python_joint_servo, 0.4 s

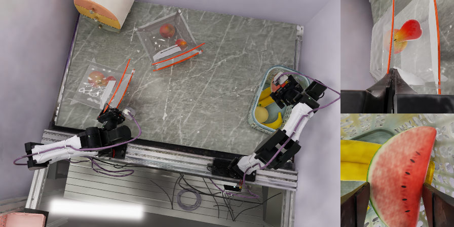R joints -32 102 77 -44 -37 -84, 379 -451 112, 56 36 -74, 77 -57 29, 71. L joints -67 29 33 -60 -65 -2, 172 289 181, 93 13 -36, -18 -67 -72, 2. Camera -52 -11 1371, 19 3 -98, 17 -99 0
right.servo_j([-0.553, 1.772, 1.343, -0.774, -0.652, -1.460])
right.gripper.move(0.071)
left.servo_j([-1.161, 0.500, 0.583, -1.047, -1.126, -0.029])
left.gripper.move(0.002)

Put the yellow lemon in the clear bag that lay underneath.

right.servo_j([-0.552, 1.801, 1.314, -0.769, -0.679, -1.463])
right.gripper.move(0.085)
left.gripper.move(0.001)
